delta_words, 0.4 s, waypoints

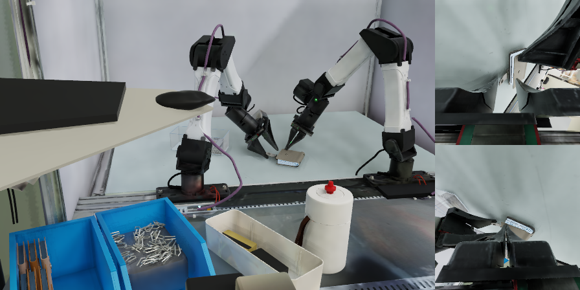R 245 501 1354, -48 87 11, 81 49 -31, 0. L 181 507 1325, 74 67 -2, 65 -72 -25, 40. Camera 534, 0 35 94, 100 0 0

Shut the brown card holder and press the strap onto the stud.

R right 8 down 15 near 1 cw 1 tipright 3 L right 13 up 14 near 2 tipaway 1 ccw 1 tipleft 1 open 1
